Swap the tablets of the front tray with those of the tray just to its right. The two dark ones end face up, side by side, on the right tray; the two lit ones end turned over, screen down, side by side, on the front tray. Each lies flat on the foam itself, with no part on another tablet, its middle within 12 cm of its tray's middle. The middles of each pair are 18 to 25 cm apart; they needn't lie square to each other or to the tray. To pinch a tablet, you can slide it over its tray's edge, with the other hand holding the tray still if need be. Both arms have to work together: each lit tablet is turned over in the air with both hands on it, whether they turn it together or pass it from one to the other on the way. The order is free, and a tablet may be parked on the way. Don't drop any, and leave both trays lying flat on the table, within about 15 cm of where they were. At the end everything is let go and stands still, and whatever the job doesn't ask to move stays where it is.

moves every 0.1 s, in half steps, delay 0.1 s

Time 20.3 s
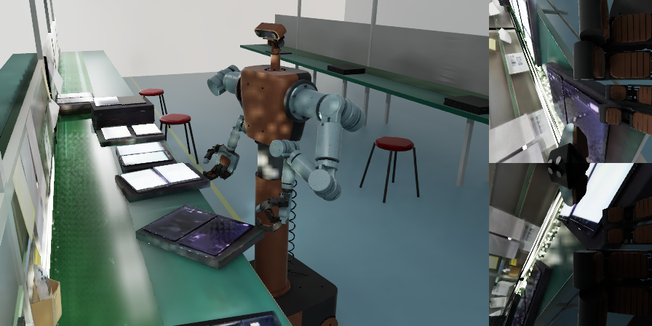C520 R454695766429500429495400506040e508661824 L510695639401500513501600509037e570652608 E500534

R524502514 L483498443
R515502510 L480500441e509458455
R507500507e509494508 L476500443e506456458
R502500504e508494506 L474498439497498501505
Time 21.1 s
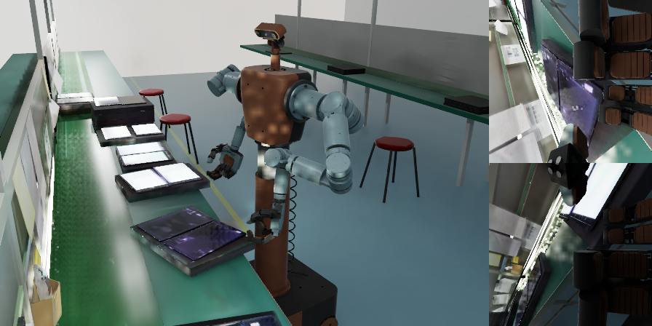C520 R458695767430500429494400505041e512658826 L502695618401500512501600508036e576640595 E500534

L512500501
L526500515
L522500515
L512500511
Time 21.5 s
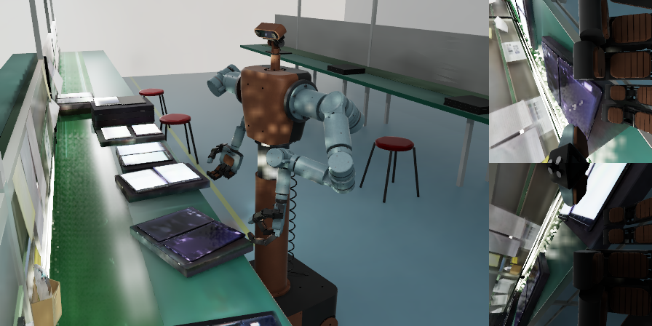C520 R458695768430500429494400505041e511659826 L505694618401499510500600507040e577639594 E500534

L505500503e493492496
Le493492496
hold
hold
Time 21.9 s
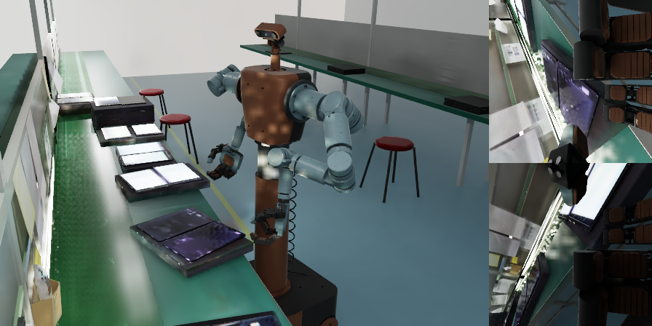C520 R458695768430500429494400505041e511659826 L506695618401500511501600507040e577639594 E500534

hold
R506496506500496500540 L507498504501498498540
R510494510501494498540 L513498509501494498540
R534482532508482496540 L543490526506478502540
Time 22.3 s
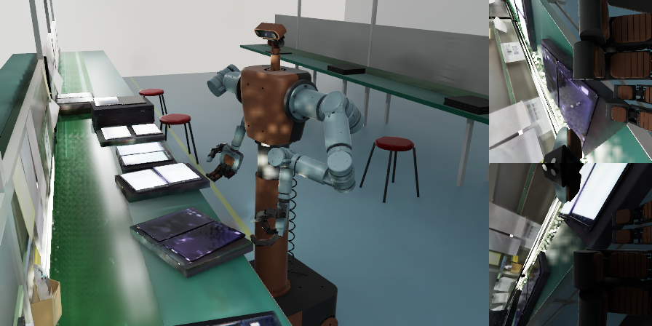C520 R459695769431501427494400504078e511658829 L507694619400500508501600507073e577640595 E500534

R553468553513468495533 L572484544511466505537
R536460544520462506519 L561474549507478500521
R509456526523460520505e506476541 L541466542502490497506
R474458502522460535500e495490528 L484450520491522492500e430472496
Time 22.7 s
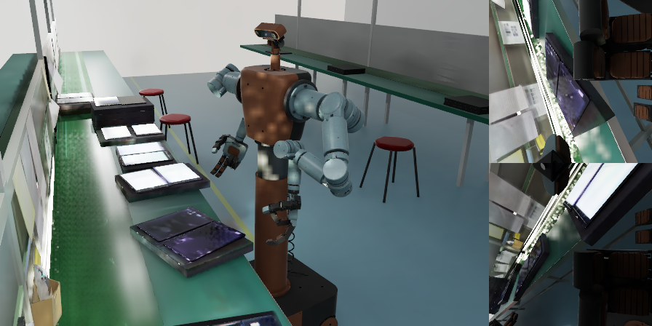C520 R466686776454509412501401489110e510655838 L520689627401500488498599511109e572642598 E500534

R449460490521462543500 L438440499482552483500e413424468
R440462486521460548500 L419430481475560483500
R437464489521460551500 L417430480474564482500
R432468493521460551500e429502548 L421430478474564482500
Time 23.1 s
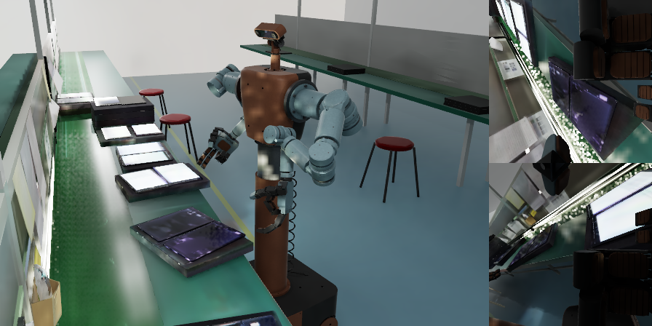C520 R454678774479513403539410479110e500656845 L505676626407516533515599493110e559629594 E500534

R428472495522460549500e419492559 L424432477474562482500
R431482484525460541500 L426434474475562483500
R434488469527458535500 L429432473475562483500
R441500445532456524500 L427450472471560485500e481478504
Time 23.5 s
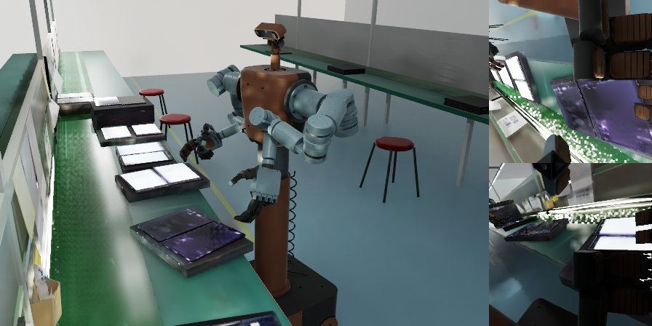C520 R440674770505529404571431483111e482657851 L490663622440539569519592465110e552613591 E500534

R444510426538456516500 L426472474470558487500
R442506417534458514500 L423508479466554489500
R444504416535460512500 L415532479464554492500
R441504416535460512500 L418544478462556491500e477532523
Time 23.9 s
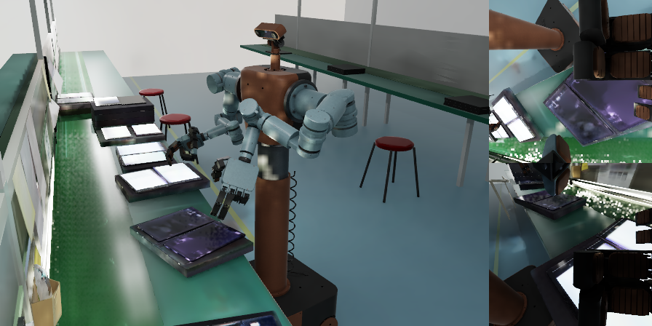C520 R429678753530558424582443489111e464659847 L473663617477563574504577436110e548611593 E500534

R439502415534458511500 L421546473462554491500e481542524
R436498416534458511500 L423550472463554490500
R435496415534460511500 L422548466462554491500
R431494412535460512500 L427542465466550494500
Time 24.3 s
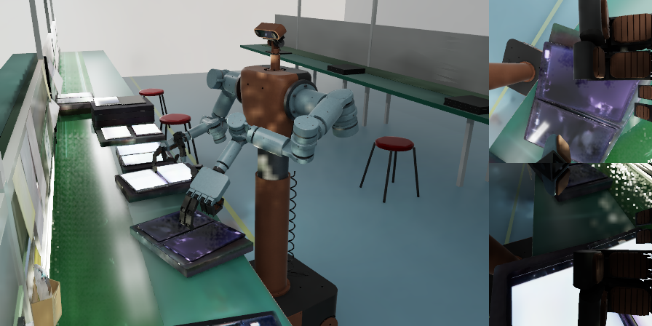C520 R417680735545578457587451502111e444657834 L456673610511583554477555420110e544617597 E500534

R430492411535458512500 L436538466470544491500e490540522
R428490410537458510500 L461522479482526495500e497544519
R428488410537460510500 L485512494497508501500
R433486414532462510500 L494506498
